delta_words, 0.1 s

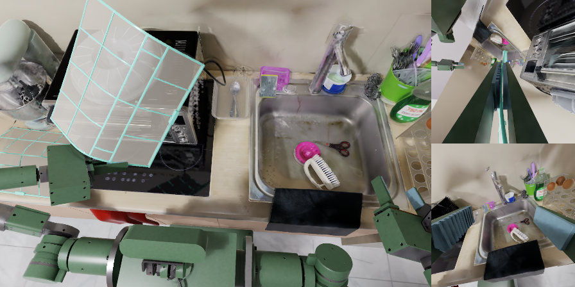R 371 555 132, 8 37 93, 93 32 -20, 86. L -261 567 203, 81 51 29, -51 37 77, 3. Camera 891, -4 91 41, 100 5 0

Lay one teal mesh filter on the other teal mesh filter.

R tipaway 0 L left 47 up 7 near 10 tipnear 1 ccw 5 tipright 6 close 3
